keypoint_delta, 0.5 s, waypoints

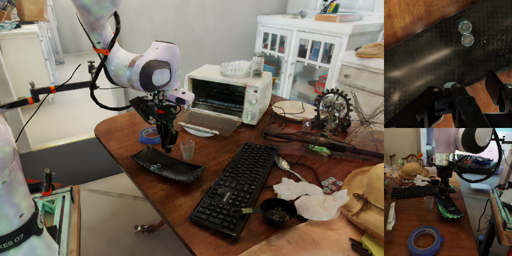R -93 468 752, -5 100 -4, -47 1 88, 31. Camera 542, -1 46 89, 100 1 0

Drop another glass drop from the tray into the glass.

R483517488507502504477498493
